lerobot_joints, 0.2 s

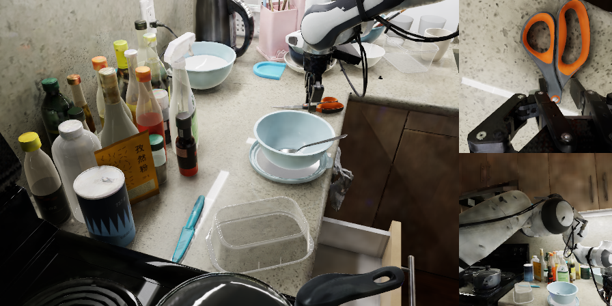R joints -23 53 -2 -74 3 126 -57, 677 -302 14, -2 0 -100, -55 84 1, 35. Camera 364 658 593, 41 -68 -61, -85 -52 0
{"j1.pos": -22.7, "j2.pos": 53.1, "j3.pos": -1.7, "j4.pos": -73.9, "j5.pos": 2.5, "j6.pos": 126.4, "j7.pos": -57.3, "grip.pos": 39}

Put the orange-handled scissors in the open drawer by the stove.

{"j1.pos": -22.9, "j2.pos": 52.9, "j3.pos": -1.4, "j4.pos": -74.8, "j5.pos": 2.7, "j6.pos": 128.2, "j7.pos": -57.5, "grip.pos": 0}
